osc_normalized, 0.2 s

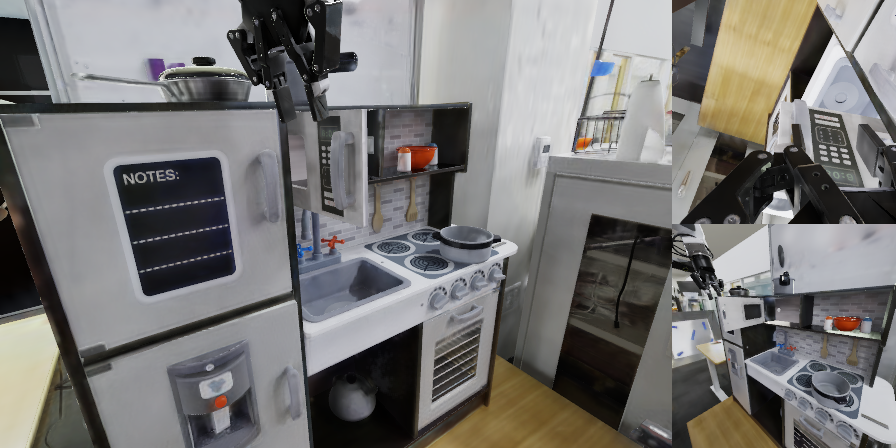R 496 155 353, 8 -27 -96, 94 33 -1, 44. Camera 157 332 342, 80 -51 -30, -55 -84 -4

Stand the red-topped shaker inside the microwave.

[0.083, -0.132, 0.123, 0.095, 0.045, 0.161, 0.01]
